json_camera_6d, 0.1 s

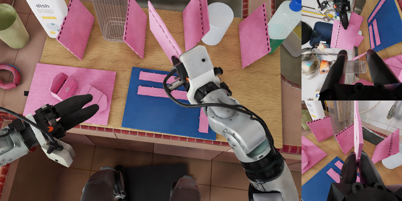R 55 -90 600, -41 -69 60, 88 -47 7, 2. L -127 9 569, 82 -46 34, -3 56 83, 34. Camera 698, 0 -32 -95
{"right": {"position": [0.055, -0.090, 0.600], "rotation": [-0.233, -0.552, -0.801, 0.880, -0.469, 0.067], "gripper": 0.002}, "left": {"position": [-0.127, 0.009, 0.569], "rotation": [0.573, 0.689, -0.445, -0.031, 0.560, 0.828], "gripper": 0.034}}

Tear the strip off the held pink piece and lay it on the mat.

{"right": {"position": [0.023, -0.073, 0.590], "rotation": [-0.477, -0.162, -0.864, 0.654, -0.722, -0.226], "gripper": 0.000}, "left": {"position": [-0.127, 0.009, 0.569], "rotation": [0.572, 0.690, -0.443, -0.033, 0.559, 0.828], "gripper": 0.035}}
